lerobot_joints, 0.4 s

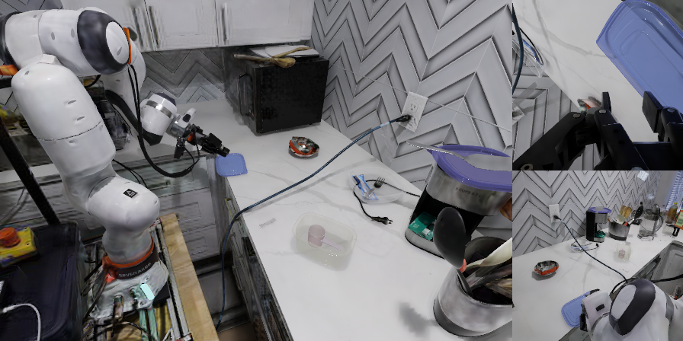R joints 37 -5 24 -145 -67 113 81, 378 270 67, 72 -46 -52, -7 70 -71, 36. Camera 114 -558 577, 36 74 -57, 90 -44 -1
{"j1.pos": 36.7, "j2.pos": -5.0, "j3.pos": 23.7, "j4.pos": -144.5, "j5.pos": -67.2, "j6.pos": 113.1, "j7.pos": 80.7, "grip.pos": 41}

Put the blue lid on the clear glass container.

{"j1.pos": 42.4, "j2.pos": 3.4, "j3.pos": 30.1, "j4.pos": -145.8, "j5.pos": -75.8, "j6.pos": 97.3, "j7.pos": 79.0, "grip.pos": 39}
